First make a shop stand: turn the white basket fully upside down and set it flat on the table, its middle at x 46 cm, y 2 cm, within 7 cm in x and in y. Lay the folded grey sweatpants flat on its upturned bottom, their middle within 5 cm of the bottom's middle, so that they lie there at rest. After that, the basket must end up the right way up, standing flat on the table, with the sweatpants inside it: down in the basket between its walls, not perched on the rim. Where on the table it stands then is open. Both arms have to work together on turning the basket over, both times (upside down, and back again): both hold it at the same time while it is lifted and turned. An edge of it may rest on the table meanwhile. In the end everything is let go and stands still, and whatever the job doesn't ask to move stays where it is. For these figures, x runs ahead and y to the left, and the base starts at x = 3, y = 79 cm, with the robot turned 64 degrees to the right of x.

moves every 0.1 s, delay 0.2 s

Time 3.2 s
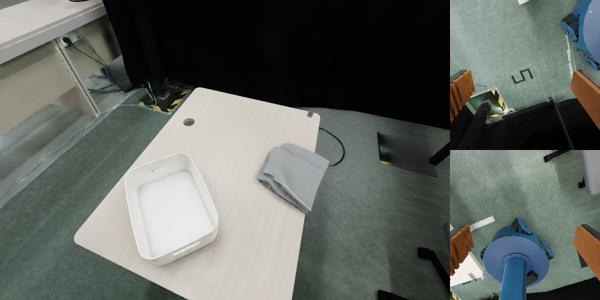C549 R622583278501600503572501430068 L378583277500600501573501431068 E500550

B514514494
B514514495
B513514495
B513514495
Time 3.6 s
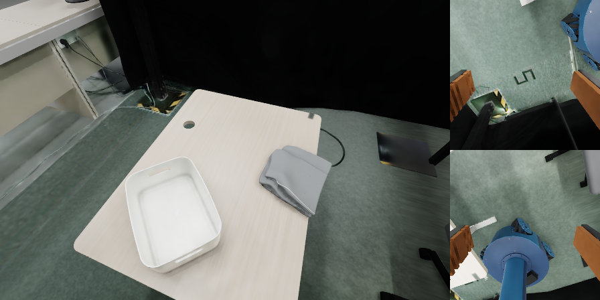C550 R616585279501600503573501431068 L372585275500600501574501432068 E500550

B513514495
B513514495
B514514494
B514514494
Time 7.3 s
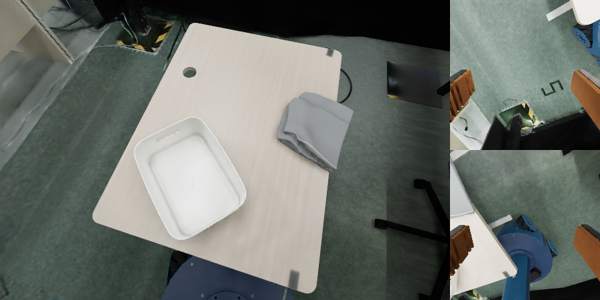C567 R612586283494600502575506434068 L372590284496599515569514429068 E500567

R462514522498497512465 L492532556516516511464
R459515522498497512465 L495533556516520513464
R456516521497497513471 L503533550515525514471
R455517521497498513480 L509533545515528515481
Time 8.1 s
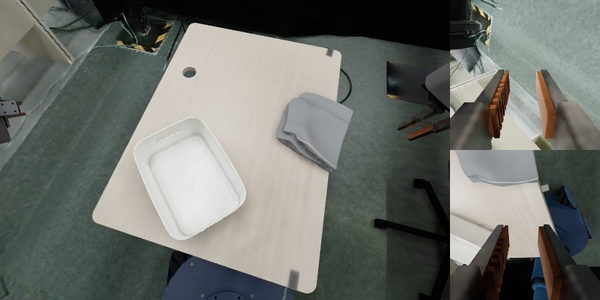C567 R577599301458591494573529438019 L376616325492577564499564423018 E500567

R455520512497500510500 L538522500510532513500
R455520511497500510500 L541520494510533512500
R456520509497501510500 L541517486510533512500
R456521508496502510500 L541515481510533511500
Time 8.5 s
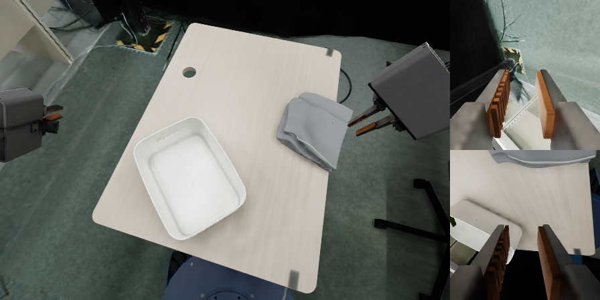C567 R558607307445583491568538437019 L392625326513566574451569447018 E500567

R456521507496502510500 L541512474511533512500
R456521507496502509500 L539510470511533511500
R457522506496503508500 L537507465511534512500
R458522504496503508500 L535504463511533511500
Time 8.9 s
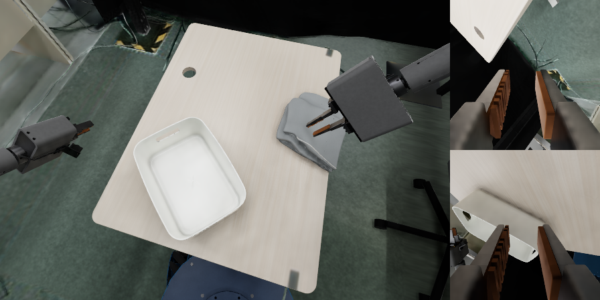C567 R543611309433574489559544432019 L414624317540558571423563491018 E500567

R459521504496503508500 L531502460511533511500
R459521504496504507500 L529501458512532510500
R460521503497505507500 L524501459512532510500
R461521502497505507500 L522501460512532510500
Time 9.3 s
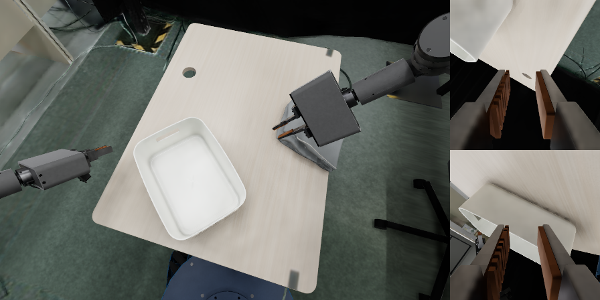C567 R525624312426566488552546428019 L423630302559556559420548535018 E500567

R465519502497505505500 L516505465512531511500
R467517501497505505500 L513507470511529509500
R478512501498503504500 L508506481508520506500
R487508500498502502500 L505504489504511504500
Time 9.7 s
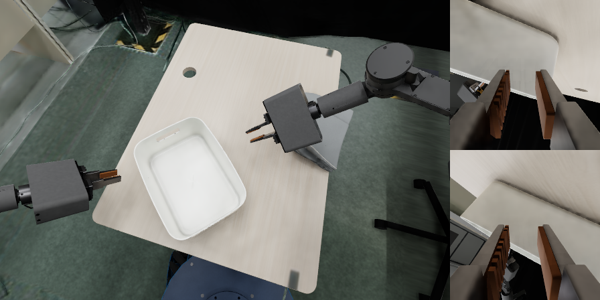C567 R508633314419558492541547422018 L431633284574558535444525579018 E500567

R494504500 L502502495502505502500
R498500500
hold
hold
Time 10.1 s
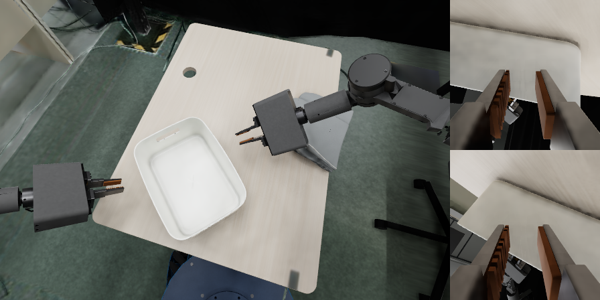C567 R504635314418556493539547421018 L433634281575559530451520585018 E500567

hold
R493505501 L505504501
R487509503 L510509503
R477515502 L517516505
R469519502 L523521506
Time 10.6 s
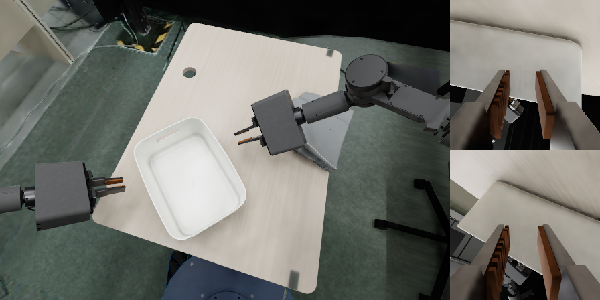C567 R502636315418556493539547420018 L435635282575559530451520585018 E500567

R472516497 L522517506
R480511493 L517512506
R488506494 L511507505
R493504496 L507504504
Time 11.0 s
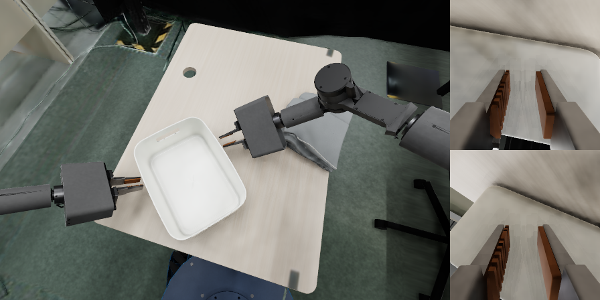C567 R492643314417556493538547420018 L443642285575559530451520585018 E500567

R497502498 L503502502
hold
hold
hold
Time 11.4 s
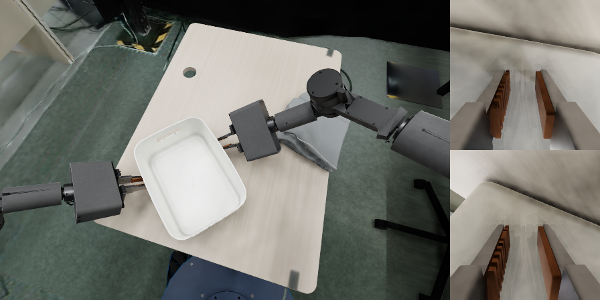C567 R490644313417556493538547420018 L444643286575559529451520585018 E500567

R499500499 L501500501
R497500498 L502500502
R498501499 L502500501
R499500500
hold
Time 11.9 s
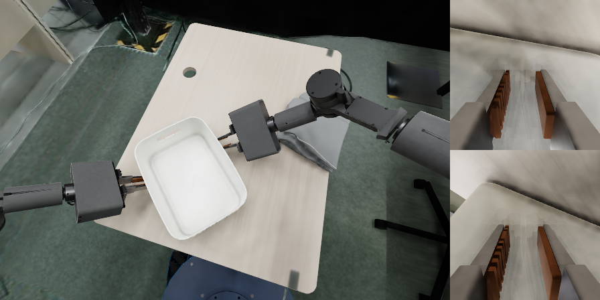C567 R490644314418556494538547420018 L445643286575559529451520585018 E500567

hold
hold
R498500498 L503500501
R495500496 L505500503
R498493495498500499500 L504493503498502499500
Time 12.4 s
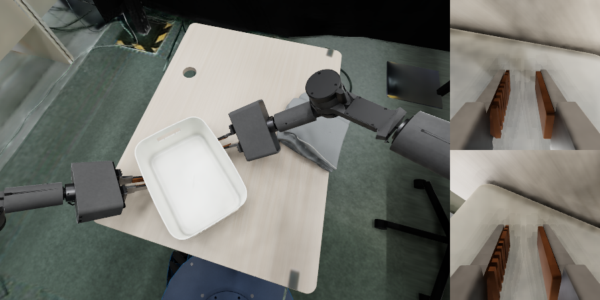C567 R490644314418557494538547421018 L445644286575559529451520585017 E500567

R501485494496501498500 L503485502496503497500
R495471481489503498500 L507473506490506493500
R506474489488506496500 L505474506488508492500
R508480488485506496500 L505479504487506491500
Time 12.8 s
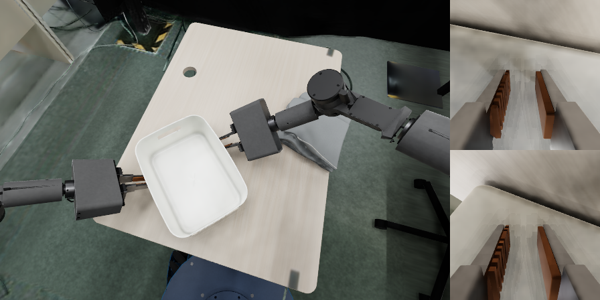C567 R497634312420559495536541416018 L451634286578559521456527586017 E500567

R507483488484506496500 L506482502486506490500
R506485487482505498500 L506485501486505489500
R506487488482505499500 L507487501486503489500
R505488489481505500500 L507489501485502489500
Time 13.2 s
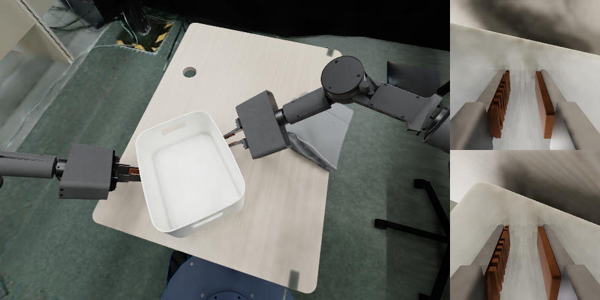C567 R499628308422562488529519406018 L450627288587549502470550581017 E500567

R505489489482505501500 L507490500485502489500
R504490490482505502500 L508491500485501490500
R504491491482505503500 L508491500485500490500
R504492491481506504500 L508492500485499490500
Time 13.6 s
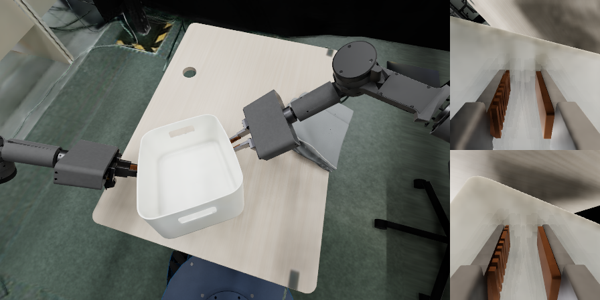C567 R502624304420557479522494403018 L452623288593535491480570569017 E500567

R504493492481506504500 L507493500485498491500
R504493493482506505500 L508494500485497491500
R503493493482506505500 L508494501485497491500
R504494495482507505500 L508495501485496492500
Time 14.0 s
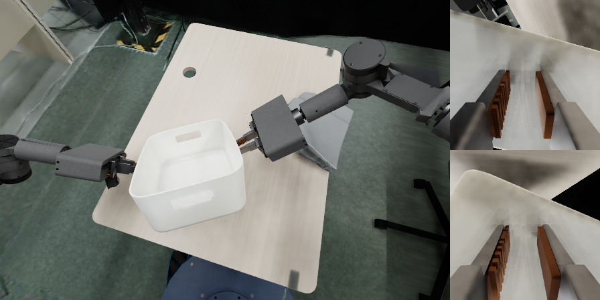C567 R504622301415546472515470406018 L454620289597520489488585551017 E500567

R504494496483507505500 L508495501485496493500
R505494496483508505500 L508496501485495494500
R505495497483508505500 L509496502485495494500
R504495498484508505500 L509496502486495495500
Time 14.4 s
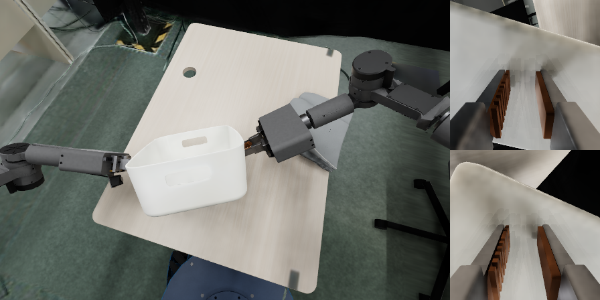C567 R507620299410532472508449415018 L457618290599508493495595531017 E500567

R503495499486507504500 L508496502488495496500
R503496499489505503500 L506496501491496497500
R503493499488506504500 L507494502489496497500
R503490500485509505500 L509491503486495497500
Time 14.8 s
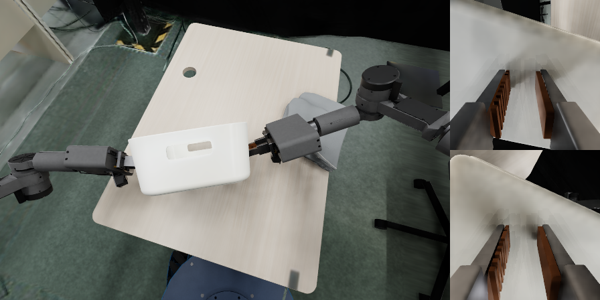C567 R509619298405522476503433426018 L459616292600501500499599513017 E500567

R504487501486508504500 L509488503487495498500
R504484501488507503500 L507485502489496498500
R501489500493504502500 L504490500494498499500
R500496500 L503497499
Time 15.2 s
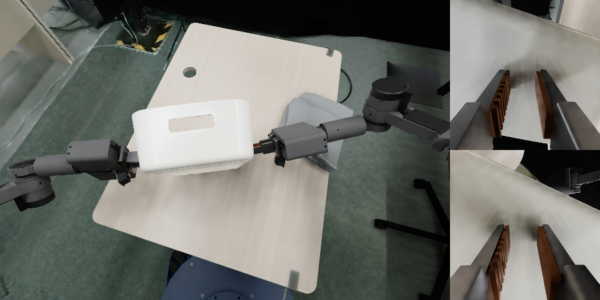C567 R511614299402513484499420440018 L462612294600498508502600493017 E500567

R498499499 L502499499
R498498499 L502499498
R498498499 L502499498
R498498499 L502499498
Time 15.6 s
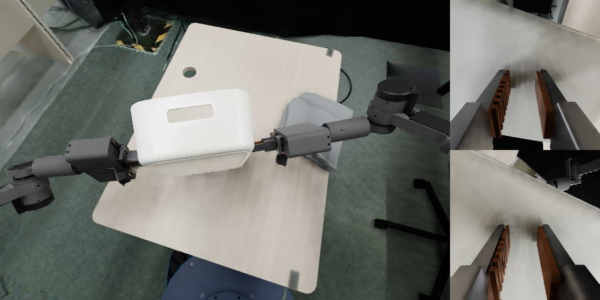C567 R511614299402512485499419441018 L462612294600499509502600491017 E500567

R498498499 L502499498
R498498499 L502499498
R498498499 L502499499
R498498499 L502499498
R498499499 L502499498
R498499498 L502499498
R500497499495503501500 L504498500495498499500
R502496501490506502500 L507497503490496499500
R505499503486508503500 L509499504487495499500
R506502503484510503500 L510502505485494500500
R506503504484511502500 L511503506484494500500
R507503505483510502500 L510503506483494500500
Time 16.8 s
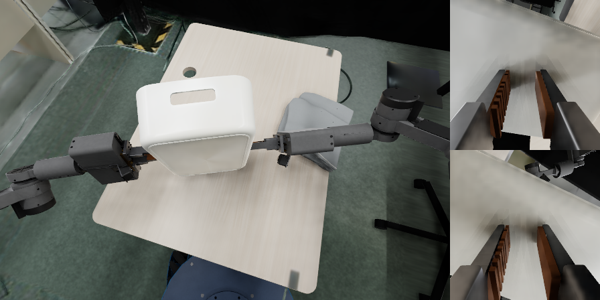C567 R513613301400507496495410457018 L465612297598501518504596473017 E500567

R507504505483510501500 L510503507483494501500
R507505506484510500500 L510503507483494502500
R508504507484510500500 L510504508484495503500
R508504507484510500500 L510504508484496503500
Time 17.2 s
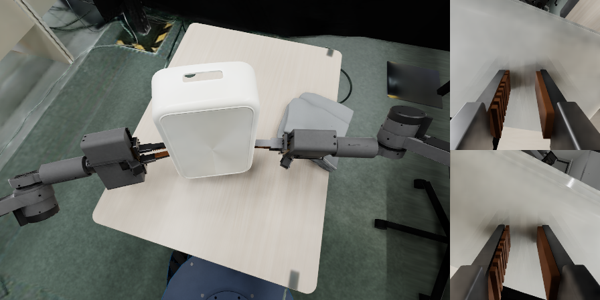C567 R516616303401506509492403479018 L468614300596507526507587451017 E500567

R504501504490506500500 L507502504491498502500
R503502504491505500500 L507501504492498502500
R505504506486507499500 L509503507486497502500
R503502504490505499500 L507502505491499502500
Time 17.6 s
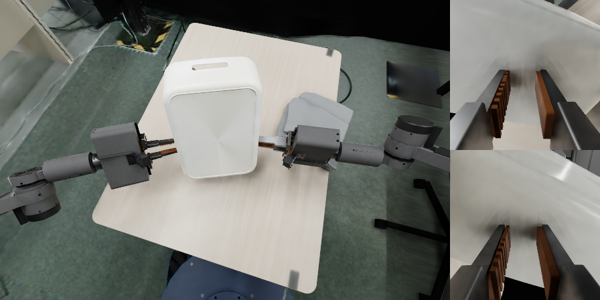C567 R519618306403510521490400502018 L470617304594518530508573432017 E500567

R503500505490504499500 L507501505491499502500
R505501507485506498500 L509501508485498503500
R503500505491504498500 L508499505491500502500
R502500505492503498500 L507500505492500503500
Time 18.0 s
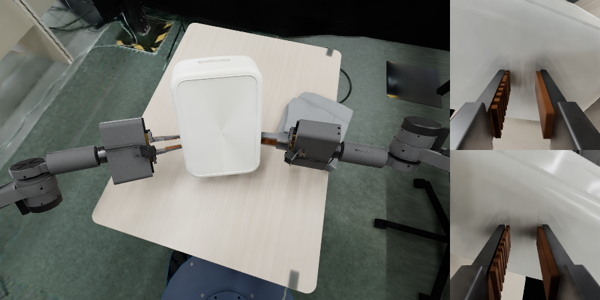C567 R522620310405517528489403524018 L472619307592527529509557418017 E500567

R504501507486505498500 L508502508485499503500
R502500504491503498500 L507500505492501502500
R502501505491503498500 L507500505492501502500
R502502507485504498500 L507503508485500503500
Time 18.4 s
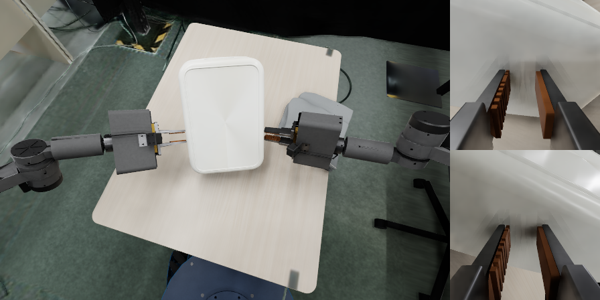C567 R524621313408524531488408538018 L474620311590535526509545411017 E500567

R501501505491502498500 L507501505491501502500
R500502504491501497500 L507502504491501502500
R501504506485502497500 L506505506484501502500
R500502504492501498500 L505503505490502501500
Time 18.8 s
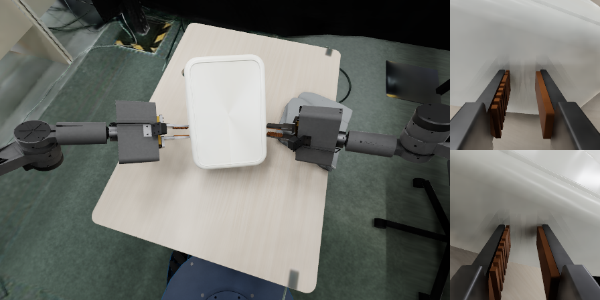C567 R526623316411533531489418556017 L476622314588542520509526404017 E500567

R499504504492500498500 L506504504491502501500
R499507506486501498500 L506507505486501501500
R498505504490500498500 L505505504489501501500
R498506503491499498500 L505506502491501500500
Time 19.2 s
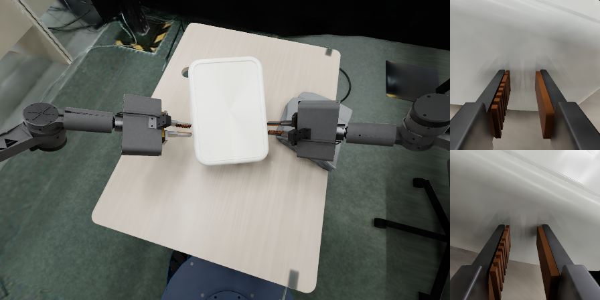C567 R527625319413541527489430571017 L477625317587547511509507401017 E500567

R498509503488500499500 L504509503489501499500
R498510503488500499500 L505510503488502499500
R497511502490499499500 L505511502490502500500
R496512501492499499500 L504512501492501500500
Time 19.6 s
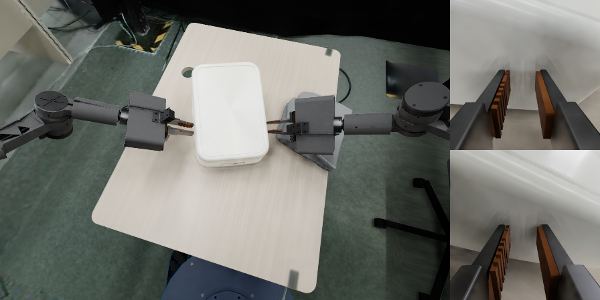C567 R528629321414547521489443582017 L477629319587549503508491401017 E500567

R496512500493499500500 L504512501493501499500
R496507499496499500500 L504506499496501499500
R496505499 L504505498498501499500
R497508498498499500500 L503508499
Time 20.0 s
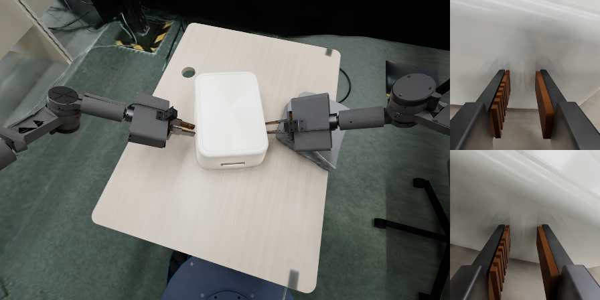C567 R528634323415549517488451586017 L477633321587549498509481402017 E500567

R503505498 L498504497
R509502498 L493499496
R500500492 L496499497
R512488498 L485489499
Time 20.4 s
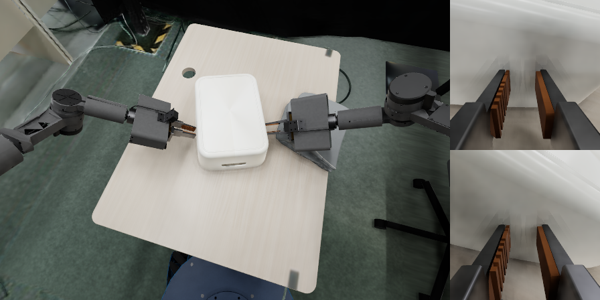C567 R525640324414549514486452587017 L474639320588547497507480402017 E500567

R525476501 L475476498
R535471504 L464472500
R538471504 L461472499
R524483503 L476484500
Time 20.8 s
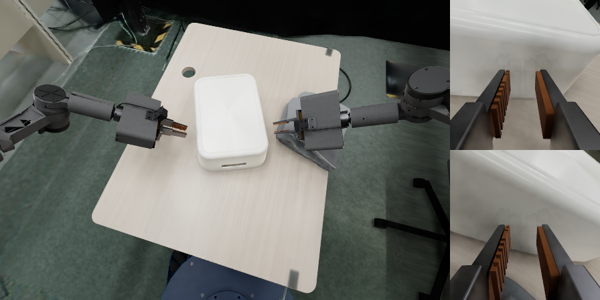C567 R536627321414549513486453587017 L468626318588547496506480402017 E500567

R507495501 L494496501
R499500499 L502500499
R498500500 L502500499
hold
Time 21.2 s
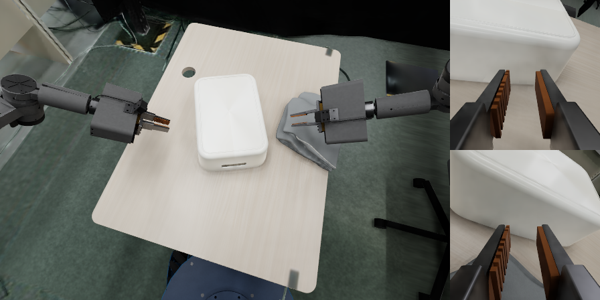C567 R542622322414549513487453587017 L463622319588547496506480402017 E500567

hold
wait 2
R508499499504500499500
R516498498507500498500
R535498496514499495517
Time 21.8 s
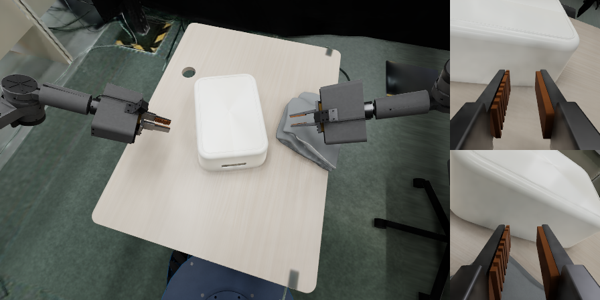C567 R542622322414549514486451586017 L463622318588547496506480402017 E500567

R550498494521498493517
R561502493524499492522
R565506492525500491518
R565510492525500492511
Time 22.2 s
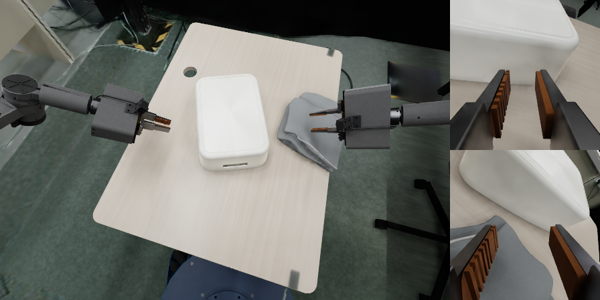C567 R559620319418551526478430568047 L461620319588547495505480402017 E500567

R563513492523499492506
R553522493520500493500
R543530494518500494500
R533535495514500495500
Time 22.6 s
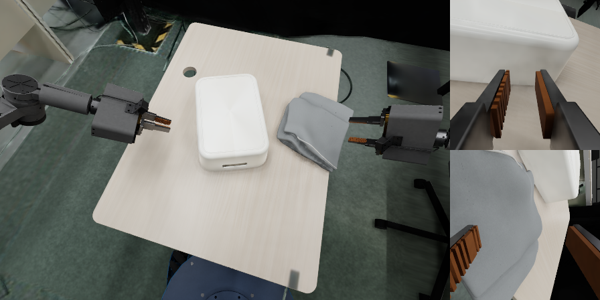C567 R582626316423549540468415541058 L463622318588547496506480402017 E500567

R525536496512500496500
R515527497508500498500
R509517497504500499500
R504507499
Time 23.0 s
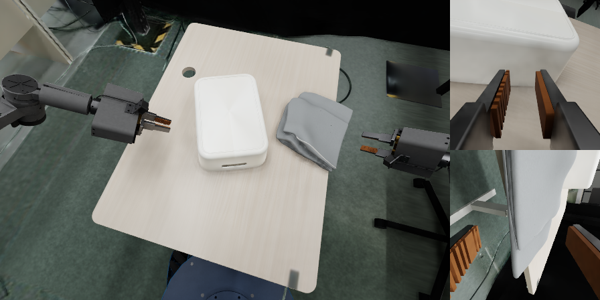C567 R597641314426545550460411522058 L463622318588547496506480402017 E500567

R501503500
hold
hold
hold
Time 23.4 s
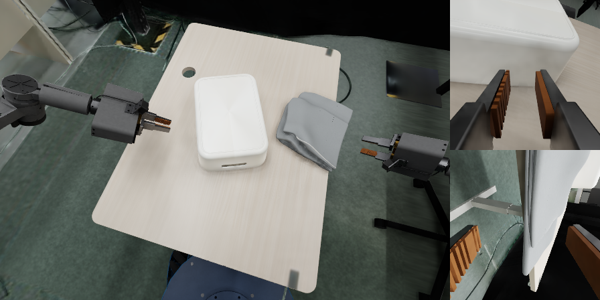C567 R598642314426544551460411519058 L463622318588547496506480402017 E500567

R494502504
R488505507
R479509513
R474512518
R475510515500499500500
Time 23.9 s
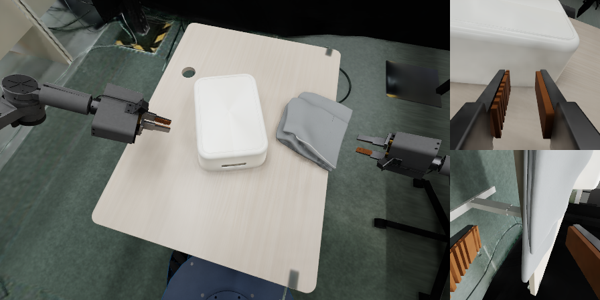C567 R593644317426544551460411519058 L463622318588547496506480402017 E500567

R480508512
R488506508500499500469
R492504505500499500469
R496502502500500500462
